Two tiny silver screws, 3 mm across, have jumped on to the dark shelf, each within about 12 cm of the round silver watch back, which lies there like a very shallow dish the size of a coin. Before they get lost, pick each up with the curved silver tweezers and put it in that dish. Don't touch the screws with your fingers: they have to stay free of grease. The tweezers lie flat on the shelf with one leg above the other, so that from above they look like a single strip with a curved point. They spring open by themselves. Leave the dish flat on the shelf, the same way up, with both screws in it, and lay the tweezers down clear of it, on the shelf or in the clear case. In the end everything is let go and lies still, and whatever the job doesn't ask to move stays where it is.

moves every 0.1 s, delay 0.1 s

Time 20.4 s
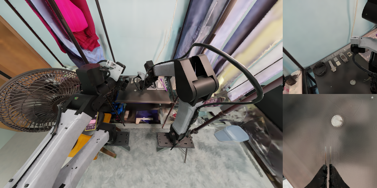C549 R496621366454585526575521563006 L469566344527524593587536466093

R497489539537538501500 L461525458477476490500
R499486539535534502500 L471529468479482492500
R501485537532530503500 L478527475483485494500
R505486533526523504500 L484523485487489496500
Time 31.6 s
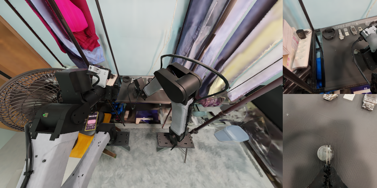C549 R487633374470566569592500540004 L456571330506543590597519485093

R500505498
R500505499
R500504500
R500504500
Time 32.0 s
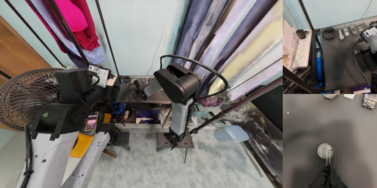C549 R487633373470565570592500540004 L456571330506543590597519485093

R500504500
R500505500
R500505500
R500504500
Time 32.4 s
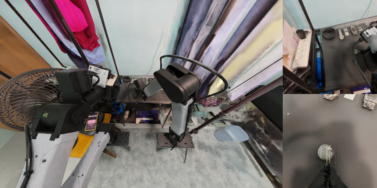C549 R487633373469565570592500540004 L456571330506543590597519485093

R500502500
hold
R501500501500500500505
R501500501500500500505
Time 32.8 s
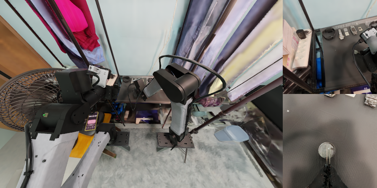C549 R487634373470565569592500540004 L456571330506543590597519485093

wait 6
R499495502501500501500
R498491504502500502500
R493481507503500503500
R489472510505499504500
R475462517504496504500
